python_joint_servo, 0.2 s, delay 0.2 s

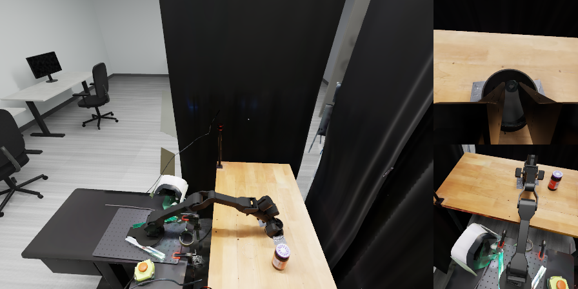R joints 9 150 128 -17 0 0, 674 106 77, 75 12 -65, 16 -99 1, 16. Camera 426 -616 1076, -10 82 -56, 99 12 0
arm.servo_j([0.157, 2.626, 2.226, -0.301, 0.002, -0.005])
arm.gripper.move(0.016)

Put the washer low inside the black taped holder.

arm.servo_j([0.158, 2.709, 2.319, -0.297, 0.002, -0.004])
arm.gripper.move(0.012)
